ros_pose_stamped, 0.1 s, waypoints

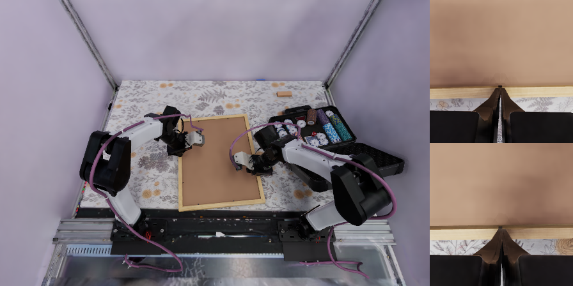R 215 -145 32, -3 40 -92, 100 8 0, 1. L 308 172 32, 2 -39 -92, -100 -8 2, 1. Camera -121 11 854, 51 2 -86, 0 -100 -2
right_pose: {position: {x: 0.2152, y: -0.1454, z: 0.0324}, orientation: {x: -0.664, y: -0.719, z: -0.140, w: 0.150}}
right_gripper: {position: 0.0007}
left_pose: {position: {x: 0.3080, y: 0.1725, z: 0.0322}, orientation: {x: 0.723, y: -0.661, z: 0.141, w: 0.143}}
left_gripper: {position: 0.0014}

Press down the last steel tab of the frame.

right_pose: {position: {x: 0.2000, y: -0.1249, z: 0.0183}, orientation: {x: -0.652, y: -0.721, z: -0.131, w: 0.196}}
right_gripper: {position: 0.0013}
left_pose: {position: {x: 0.2967, y: 0.1506, z: 0.0120}, orientation: {x: 0.715, y: -0.662, z: 0.139, w: 0.178}}
left_gripper: {position: 0.0016}
